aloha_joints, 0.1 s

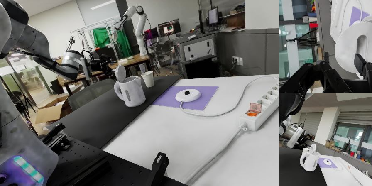R joints 68 70 -37 -68 -29 89 39, 589 254 262, 23 -95 -23, 1 23 -97, 49. Camera 15 -420 379, 67 65 -35, 59 -76 -28
[1.187, 1.221, -0.653, -1.183, -0.500, 1.549, 0.678, 0.56]

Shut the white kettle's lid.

[1.206, 1.017, -0.663, -1.443, -0.479, 1.734, 0.825, 0.57]
